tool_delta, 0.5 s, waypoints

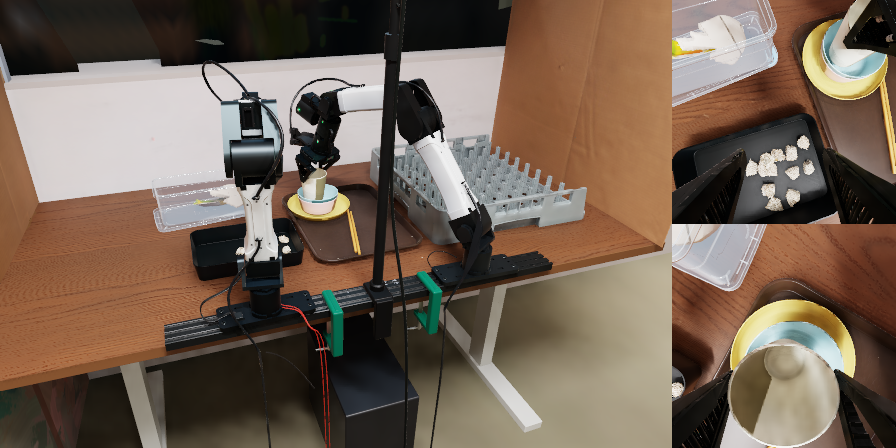R -66 566 1315, -28 93 23, 64 0 77, 75. L -181 505 1143, 1 85 53, 100 -3 2, 60. Camera 688, 0 49 87, 100 0 0

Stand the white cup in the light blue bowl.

R486505519499495502494 L486496505502496501501
